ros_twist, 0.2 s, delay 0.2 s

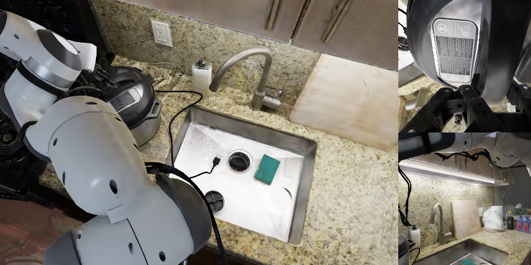R 565 359 422, 36 -28 -89, 61 80 0, 28. Camera 147 -18 1105, 43 11 -90, 25 -97 0

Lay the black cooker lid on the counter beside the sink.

twist: {linear: {x: 0.007, y: -0.003, z: -0.004}, angular: {x: -0.01, y: -0.07, z: -0.42}}
gripper: {position: 0.000}
